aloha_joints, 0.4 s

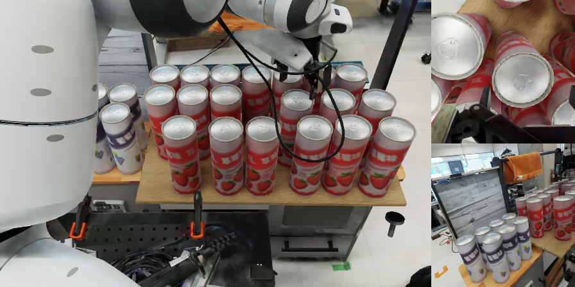R joints -20 31 -12 -100 7 133 10, 580 -344 305, 2 -3 -100, 71 70 0, 88. Camera -131 -209 908, 66 6 -75, 5 -100 -4
[-0.345, 0.542, -0.212, -1.746, 0.128, 2.328, 0.180, 1.00]

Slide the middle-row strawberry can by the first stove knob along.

[-0.370, 0.607, -0.198, -1.693, 0.143, 2.297, 0.148, 1.00]
